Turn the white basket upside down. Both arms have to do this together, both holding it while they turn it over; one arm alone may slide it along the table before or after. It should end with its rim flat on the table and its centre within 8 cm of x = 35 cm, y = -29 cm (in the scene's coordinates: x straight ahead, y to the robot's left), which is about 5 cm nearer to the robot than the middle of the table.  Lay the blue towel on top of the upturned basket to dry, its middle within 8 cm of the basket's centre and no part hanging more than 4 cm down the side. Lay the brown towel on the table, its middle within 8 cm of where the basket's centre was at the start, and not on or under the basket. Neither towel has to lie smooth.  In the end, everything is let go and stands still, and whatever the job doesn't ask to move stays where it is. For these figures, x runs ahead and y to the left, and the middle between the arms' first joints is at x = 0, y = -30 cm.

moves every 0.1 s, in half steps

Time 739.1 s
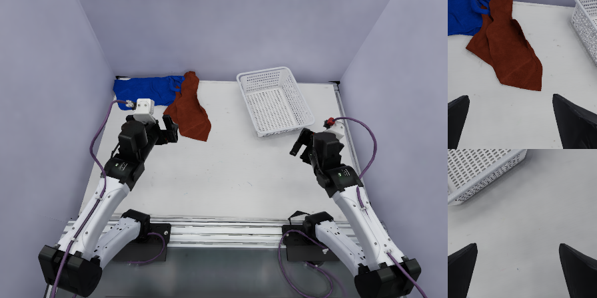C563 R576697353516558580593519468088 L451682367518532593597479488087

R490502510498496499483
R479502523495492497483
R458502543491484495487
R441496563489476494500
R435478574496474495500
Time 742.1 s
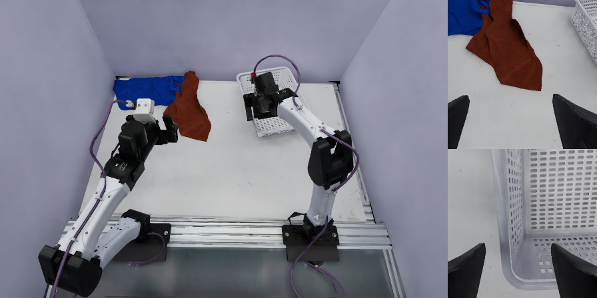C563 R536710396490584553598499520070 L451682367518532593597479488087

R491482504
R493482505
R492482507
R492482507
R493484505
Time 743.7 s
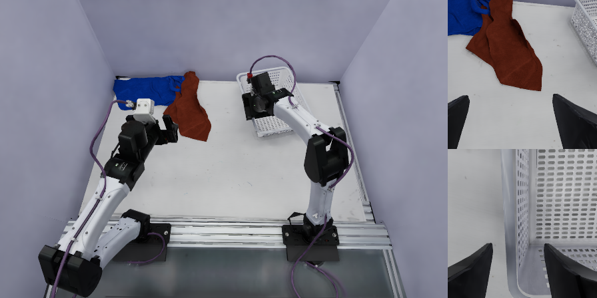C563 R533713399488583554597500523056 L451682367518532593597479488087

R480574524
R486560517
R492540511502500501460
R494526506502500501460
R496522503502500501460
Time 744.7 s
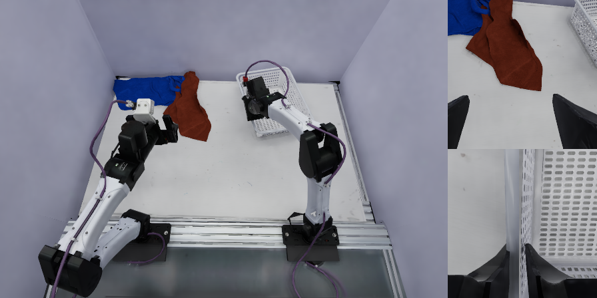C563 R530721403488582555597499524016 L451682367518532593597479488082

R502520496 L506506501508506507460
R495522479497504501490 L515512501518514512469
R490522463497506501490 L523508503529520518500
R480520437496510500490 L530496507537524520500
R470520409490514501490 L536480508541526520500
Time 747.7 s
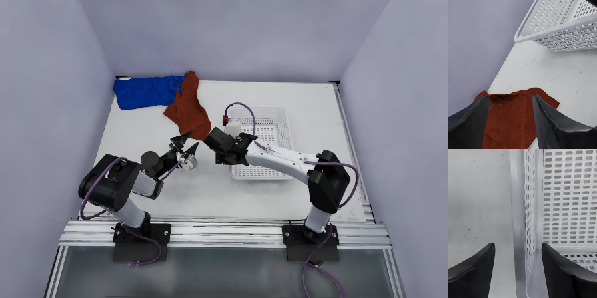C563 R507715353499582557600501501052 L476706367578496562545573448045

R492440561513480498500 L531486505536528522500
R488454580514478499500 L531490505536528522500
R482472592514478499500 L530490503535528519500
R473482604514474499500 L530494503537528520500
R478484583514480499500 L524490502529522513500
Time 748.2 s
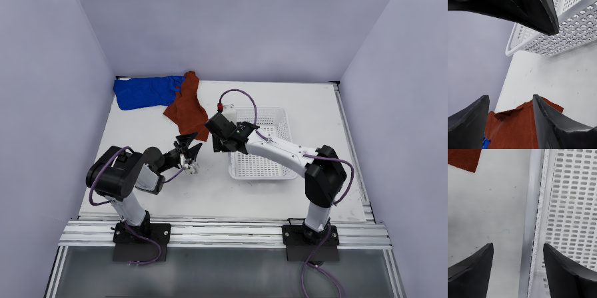C563 R504712365492580560599501513054 L480709367587499550528584454045

R475478584515478501500 L524488502532522513500
R470470589517478502500 L526490503534524514500
R464468608519476503500 L528494506535526515500
R474472590516482504500 L522494505528522511500
R477480588517480502500 L524496502530522512500
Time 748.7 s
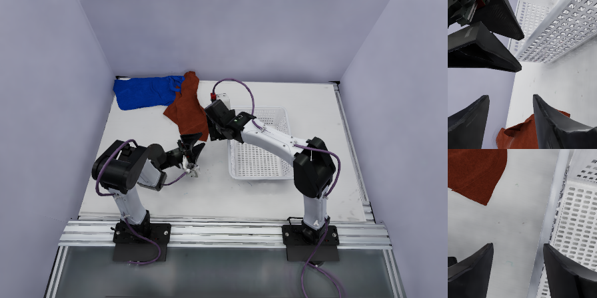C563 R499713378484577562597501524054 L484711367592500540517591463045

R475482589517478502500 L528500499531524510500
R466480605519476503500 L533504502535526512500
R465492611519478506500 L541508500535526512500
R467502607519480503500 L546506495537526511500
R467510603519480503500 L549508494537526511500
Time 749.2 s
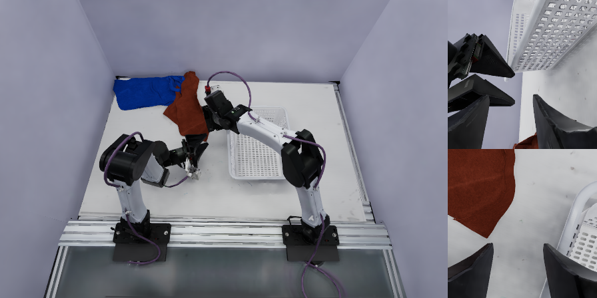C563 R494717392476574562594501535054 L488714368595502530506597476045

R473496579516484504500 L541504492530522507500
R476492574516486504500 L539502491527522505500
R481486569516488504500 L536502492525520504500
R478484574518490505500 L538502493525520504500
R485490569516492504500 L536502492521518502500
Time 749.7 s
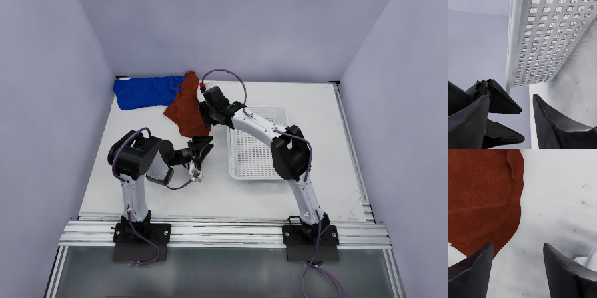C563 R489723402470572562591501542054 L493717367597503523500599487045

R491492559514494503500 L531502494519516503500
R495484552514494503500 L528500495515514501500
R494478549513496505500 L525498495514512503500
R494474549513496505500 L523500494512512502500
R496476550513496505500 L523502494510512503500
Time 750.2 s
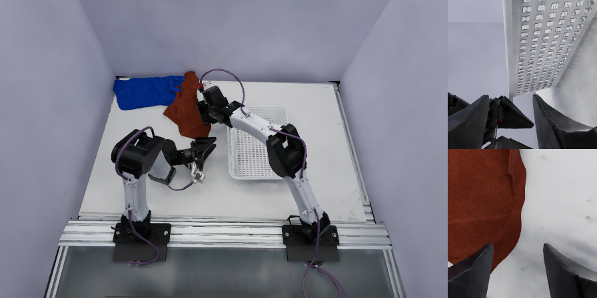C563 R487726405468572562589501545054 L496717367598503519498600495045

R497478548512496502500 L522504496507512504500
R498480546512498502500 L522506496507512504500
R500478543512498502500 L521506495504512505500
R503476536511500501500 L519504494504512502500
R505472532511500501500 L516504495502510501500
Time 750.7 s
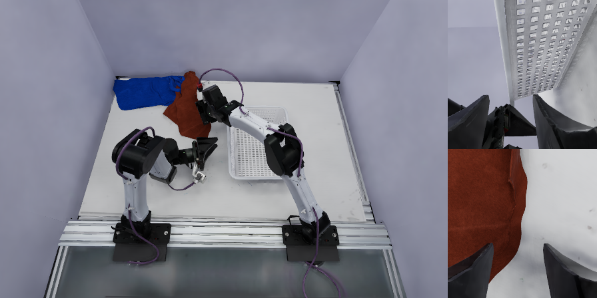C563 R486728408466571562588501547054 L497718367598504518496600498045

R505468532512500504500 L515502494500510500500
R506470531510500503500 L515502494500510500500
R506470531510500503500 L515500494500510500500
R505472528510502503500 L514502496500508500500
R503480520508502502500 L509504496
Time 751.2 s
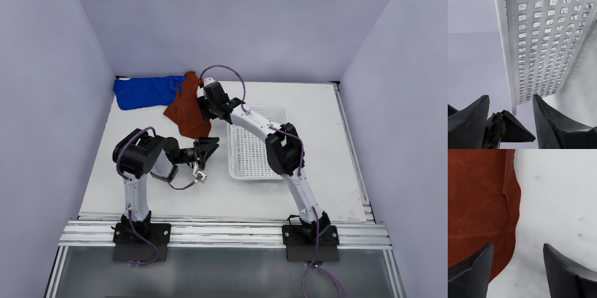C563 R486724411466568564588501547054 L498717366599504514496600499045

R501492507 L504504497
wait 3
L499496502
L499496502
L499496502
hold
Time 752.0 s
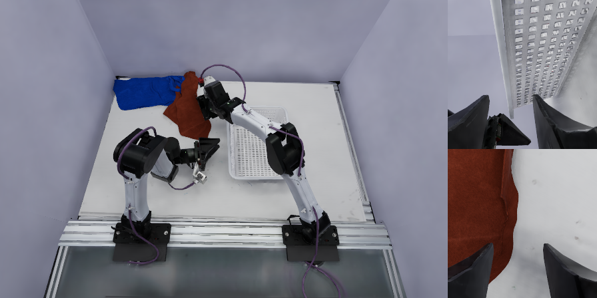C563 R487724412466568565588500547054 L499718366599504513496600498045

hold
hold
hold
R491514513500498500500 L506496506500498500490
R480528524502496501500 L513496509500498500490
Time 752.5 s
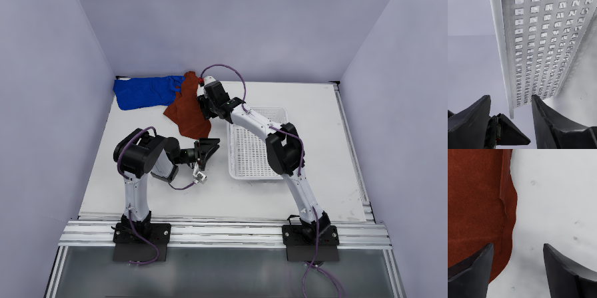C563 R487724412466567566589500546054 L499718366599504513496600498043

R469550540 L526494514500500500493
R462572545500492500500 L534496521
R467572539498492499500 L532500522
R479572523496492498500 L533504523
R490568510495492497500 L537512524495494502500
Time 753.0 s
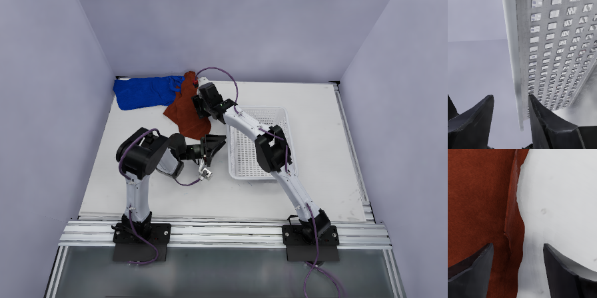C563 R480734421464565567588499548054 L506715369599503511497600502036

R495554504496494500500 L535516524494494503500
R496544503497494501500 L529518522492494502500
R500534500497494501486 L514518517492494502500
R502536496496494500486 L504518514492494502500
R505536496494496499489 L501516510492494502500
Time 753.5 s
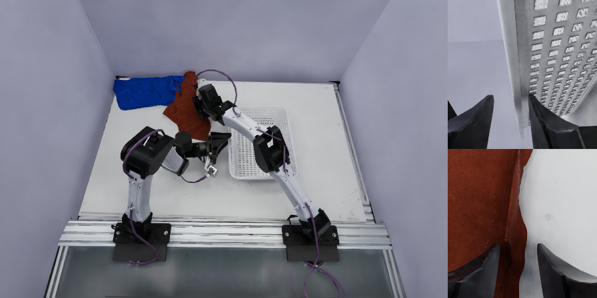C563 R478736422463563568587499549041 L510715371599503511497600502036

R507538492492496498500 L502514505492496502500
R507540492493496496500 L502514505495496502500
R507538492493496496500 L502512505495496502500
R507536492493496496500 L500510504
R507534490493498496460 L500508504
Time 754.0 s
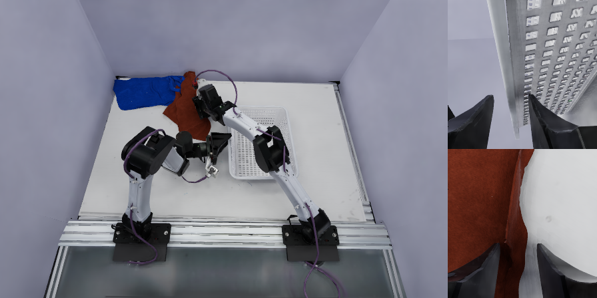C563 R478737423461562568587500550034 L510717372599504513496600500036

R507532490493498496460 L499504502
R510532490492500493473
R503532481489498494491
R503530481490498493492
R503530481492498493492
R505528482492498493492
R509528484492498493492
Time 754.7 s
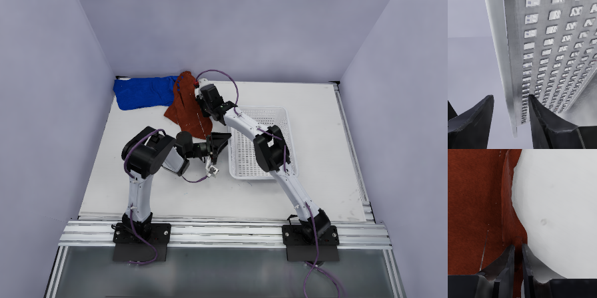C563 R479737424461561569587500549009 L510717372599504513496600499036

R512512486492500493492 L500500500500500500464
R517496486494500494492 L501500498500500500464
R522468485494500494492 L500500500500500500478
R527438483496500495492 L501500498500502500493
R530416482497498496492 L501500498500502500493
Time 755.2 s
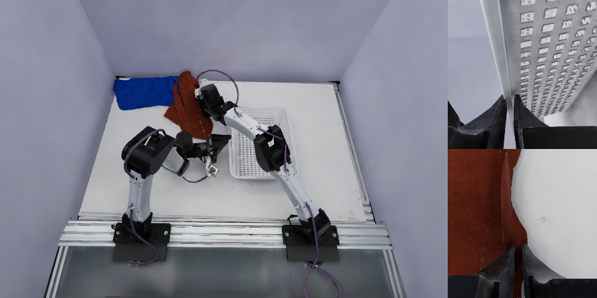C563 R479737424462562569587500549009 L510717372599504514496600499008

R531388485500498500492 L501500498500502500493
R532364492505498503492
R529338502511500508492
R518340512515502510492
R506344522520502513492
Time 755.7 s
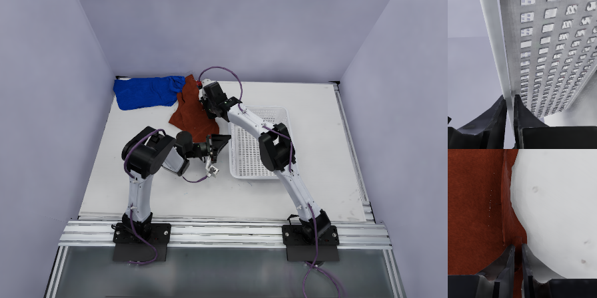C563 R486735417466572560586498551009 L510717372599504514496600499008

R496350528524502518492
R491350534528502520492
R487346536530504521492
R487346536530504521492
R487352536530504521492
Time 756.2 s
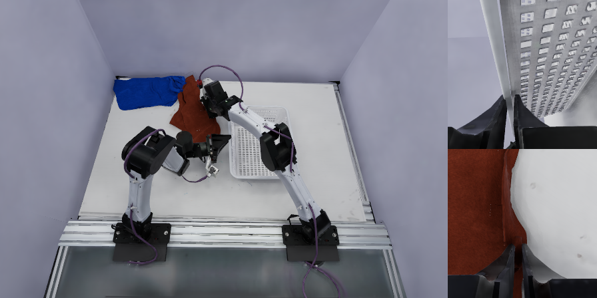C563 R486733417466572560586498551009 L510717372599504513496600499008

R487364532526502519492
R496362528524502518492
R506370522522502514492
R517384511517502511492
R513426505511502506492
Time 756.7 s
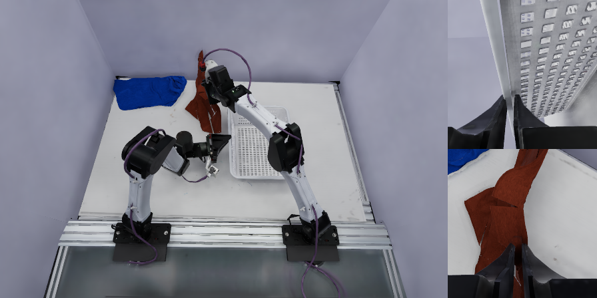C563 R487707421460559570587500549009 L510717372599504513496600499008

R513436500509500505492
R515438497509500505492
R519432494509500505492
R518444496507500504492
R521442495508502502492
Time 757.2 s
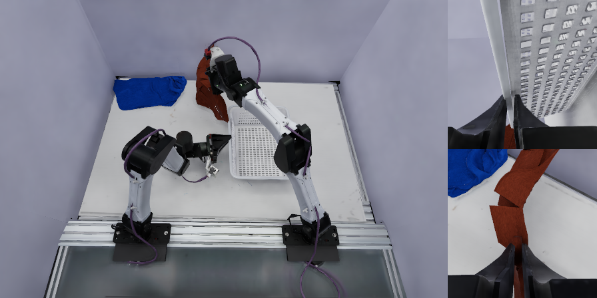C563 R490693422458551575587500549009 L510717372599504513496600500008

R522448494508502502492
R522446494508502502492
R517462493
R517460493505500503492
R516468495504500502492
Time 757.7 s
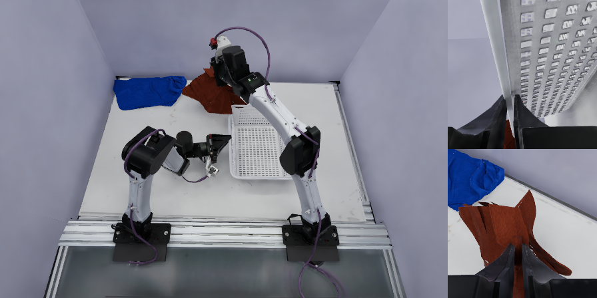C563 R494678422457543579588500547009 L510717372599504513496600500008

R515474497503500499492
R513476498503500499492
R511476497503500499492
R506476497
R505476496504500502492
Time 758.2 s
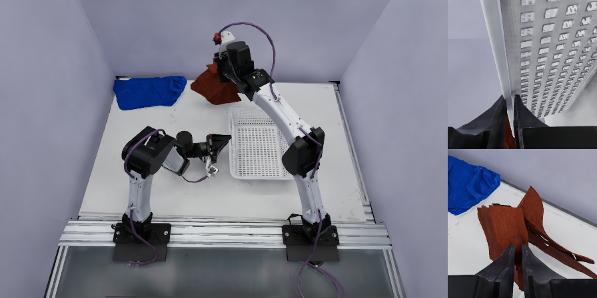C563 R496673422458541581588499547009 L510717372599504513496600500008

R505478496
R505484496
R504486497502500501492
R503488499
R503492499
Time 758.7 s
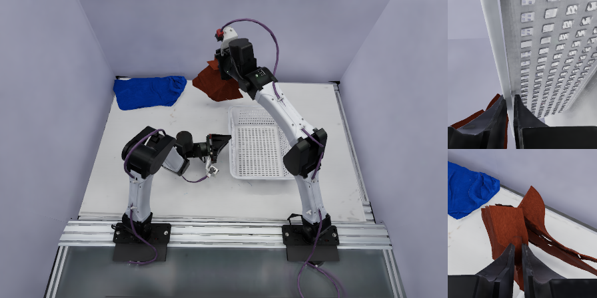C563 R497668422458539582589500546009 L510717372599504513496600500008

R501494498
hold
R496510498
R496510498
R496508498
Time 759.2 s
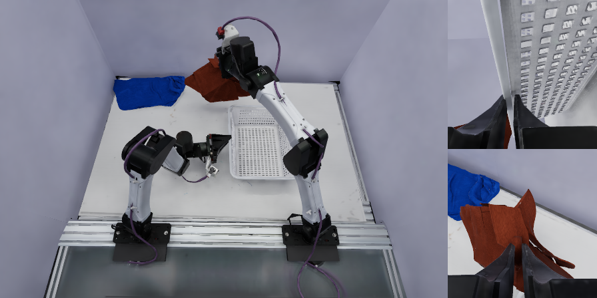C563 R498667422458538582589500546009 L510717372599504513496600500008

R496508500
R496510500
R496508500
R496508500
R496508500
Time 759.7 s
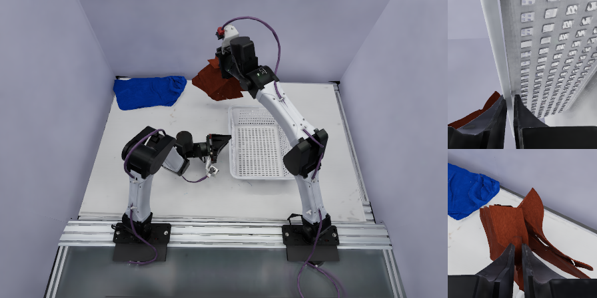C563 R498667422458539582589500546009 L510717372599504513496600500008

R497508501
R497508501
R497508501
R497508501
R497508501
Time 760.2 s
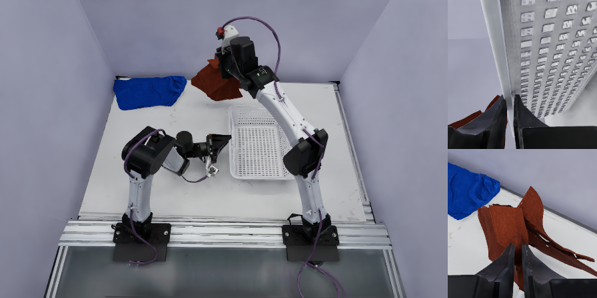C563 R498667422457539582589500546009 L510717372599504513496600500008

R497506501
R499506502
R499506502
R499506502
R499506502
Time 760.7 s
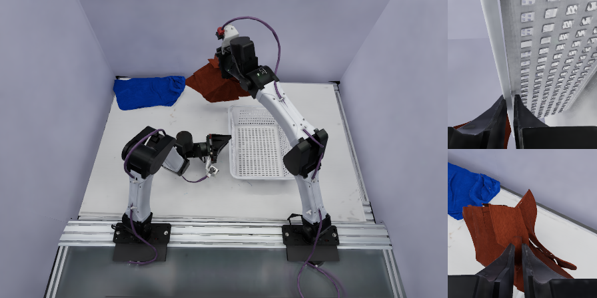C563 R498667422457539582589500546009 L510717372599504513496600500008

R499506502
R499506502
R499506502
R499506502
R499506502
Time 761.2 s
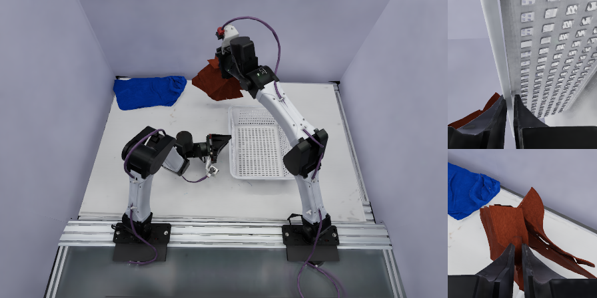C563 R498667422457539582589500546009 L510717372599504513496600500008

R499506502
R499506502
R499506502
R499506502
R499506502
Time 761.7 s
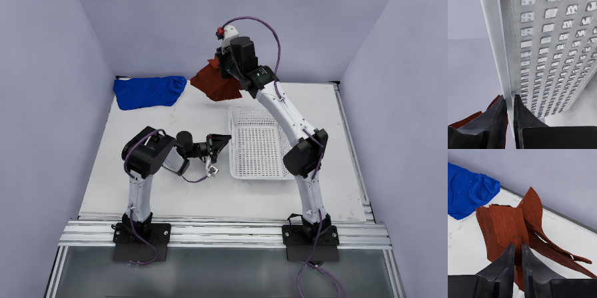C563 R498667422457539582589500546009 L510717372599504513496600500008

R499504502
hold
hold
hold
R500496500
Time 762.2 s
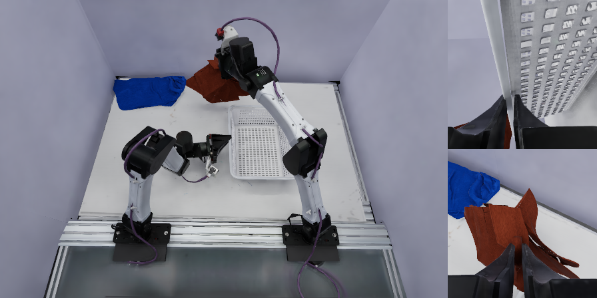C563 R498668422457539581589500546009 L510717372599504513496600500008

R500496500
R500496500
R500496500
hold
R500496500
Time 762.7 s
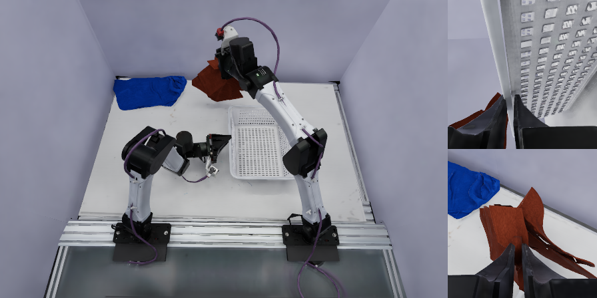C563 R498668422457539581589500546009 L510717372599504513496600500008

R500496500
hold
hold
hold
hold
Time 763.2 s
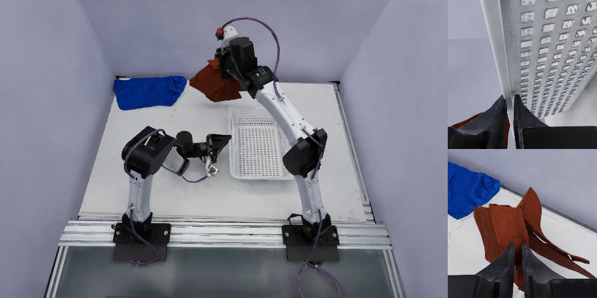C563 R498668422457539582589500546009 L510717372599504513496600500008

hold
hold
hold
hold
hold
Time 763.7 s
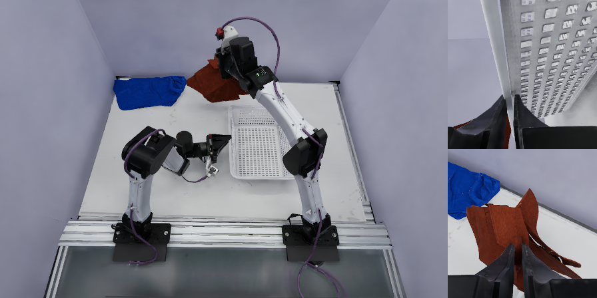C563 R498668422457539582589500546009 L510717372599504513496600500008

hold
hold
hold
hold
hold
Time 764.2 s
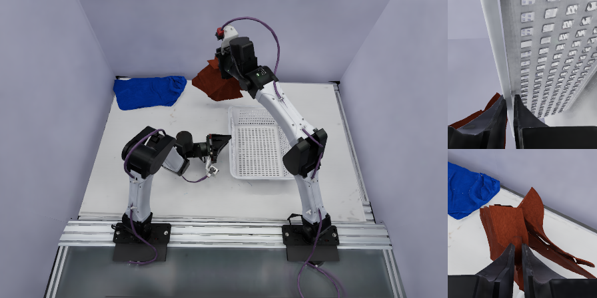C563 R498668422457539582589500546009 L510717372599504513496600500008

hold
R517500498501500498492 L487502502
R534500496500500496492 L478502504
R561502492501500489492 L460502506
R591492488502502488492 L443502508
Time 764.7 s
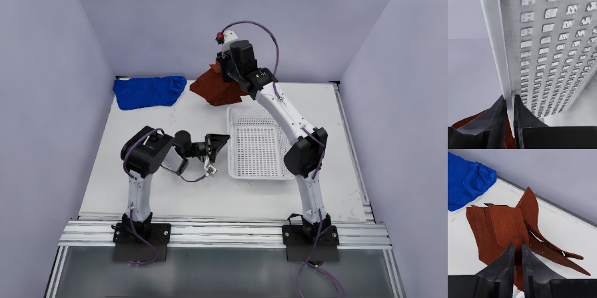C563 R501674422459545580588497547009 L508717372599504512496600499008

R603466485507502488492 L436500509
R606442485512502491492 L431498510
R600440484513500489492 L428496511
R597460480509498487492 L425496512
R573476483507498488492 L443494508
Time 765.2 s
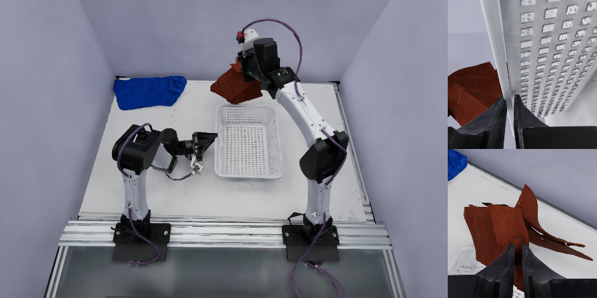C563 R520670421465546582589489544009 L495717374599503512497600500008

R573486483503498486492 L445492509
R576488482503498486492 L446492507
R590490476501498485492 L433492509
R579486477502498488492 L445492509
R581482476502500488492 L446492507
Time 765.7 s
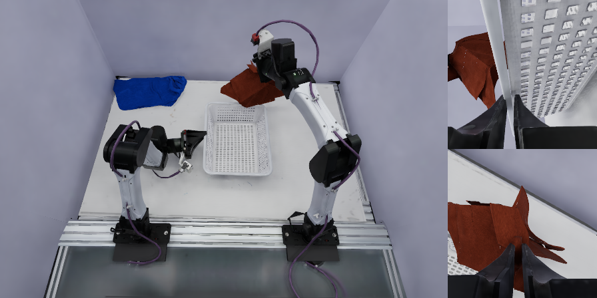C563 R534670421470548582588481543009 L485717376599503512497600500008

R579484472501498485492 L450494505
R590496469498498483492 L442492507
R576498473497498485492 L453492507
R575514479496498482492 L462492507
R569528483495498479492 L473492508
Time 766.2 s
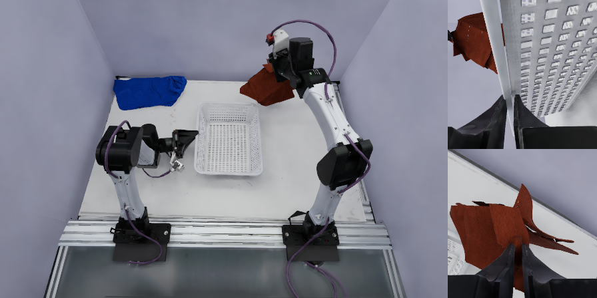C563 R548669420475549583587474541009 L477717377599503512497600500008

R560536482494498481492 L475492509
R553552495494500481492 L481492510
R541558504497502480492 L485492510
R531566514500502479492 L490492510
R528580524501504478492 L493492510
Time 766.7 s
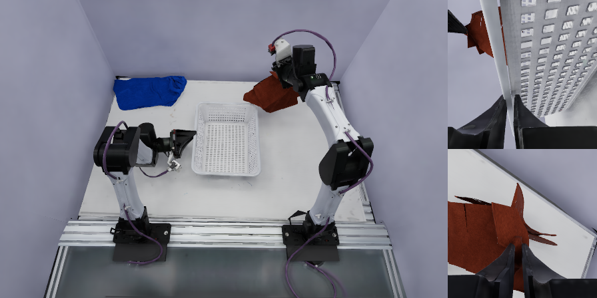C563 R555678420480555581584466543009 L475717377599503510497600500008

R529598530496506478492 L493492510
R532614533493508476492 L493492510
R530594525493506480492 L493492510
R533588523494508481492 L493492510
R535584524495510479492 L495494509
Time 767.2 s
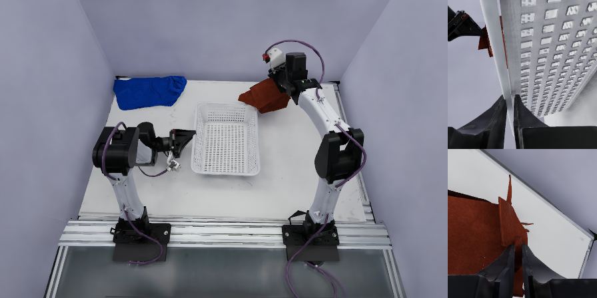C563 R557691427487556582580457542009 L475717377599503511497600499008

R540602522492512477492 L496494507
R547626523486512476492 L498496508
R551636519481514476492 L499496506
R545614513485512481492 L499496506
R544600515490512481492 L500496504
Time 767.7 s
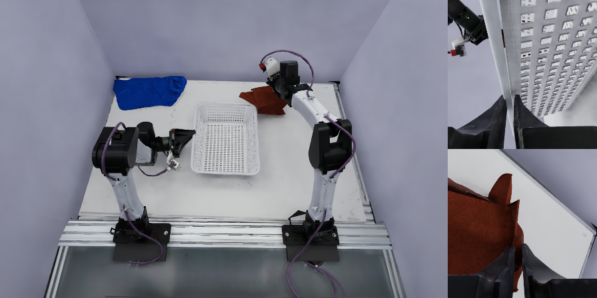C563 R563709433497561579577451541009 L475717377599503511497600498008

R544588519494510481492 L500496504
R539576516495510484492 L501496503
R543586509493508487492
R546598500489508487492
R553616490483508489492
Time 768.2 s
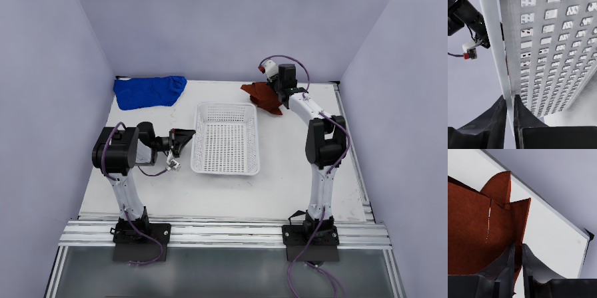C563 R565714439501556583575445537009 L475717377599503511497600498008

R559632480478508490492
R550628466473508490492
R541632454468506492492
R529634447465504493492
R518630446464502494492
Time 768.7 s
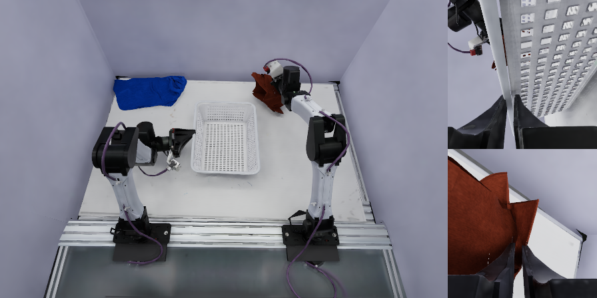C563 R572716444505549587575441529009 L474717378599504512497600499008

R514628444463500493492
R521620445460500494540
R530612448458500493540
R529608447460500494536
R525586454468502496505
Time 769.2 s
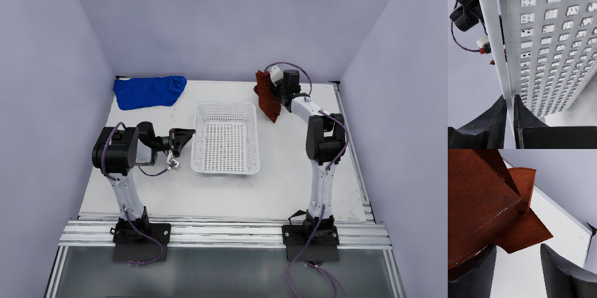C563 R574724441506557582574442534048 L474717378599504512496600499008

R514550457479500498500
R506530455483500498500
R498508437483500498500
R492480423486500497500
R491466432489500499500
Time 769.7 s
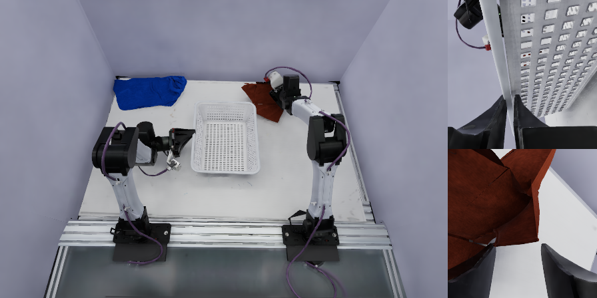C563 R575729436506562578574444538049 L474717378599504512496600499008

R484432441499496497500
R472420446504490493500
R471436441500488491500
R466440445501486489500
R470448454502484488500
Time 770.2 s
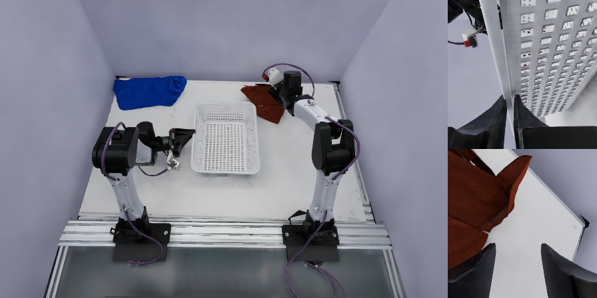C563 R570713430502558582570441540049 L474717378599504512496600499008

R475460457499486488500
R481470460499486488500
R483474464499488490500
R485482465498490492500
R486484467498492495500
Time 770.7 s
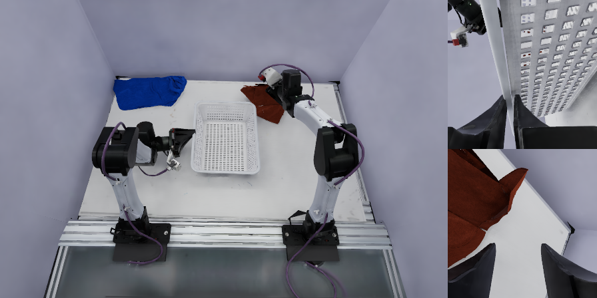C563 R566707428500555584564436542049 L474717378599504512496600499008

R486488467497492494500
R486488467497492494500
R487486470498492495500
R488486468497492496500
R491490470497494496500
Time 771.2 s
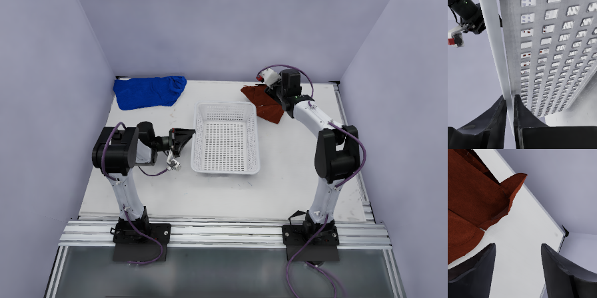C563 R565704427498554584561434543049 L474717378599504512496600499008

R492494473496496498500
R494500474495496497500
R494504474494496499500
R495504472494498499500
R495504472494498499500
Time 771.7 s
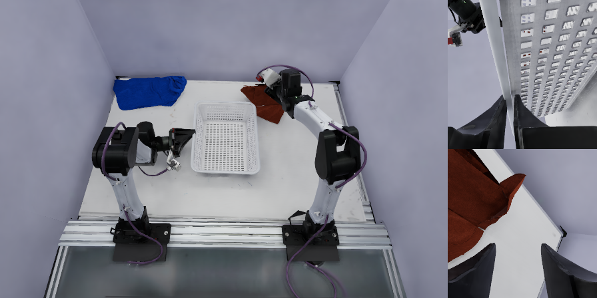C563 R564703426498554584560433544049 L474717378599504512496600499008

R494504477
R497502485
R501504494
R502508496
R503506499
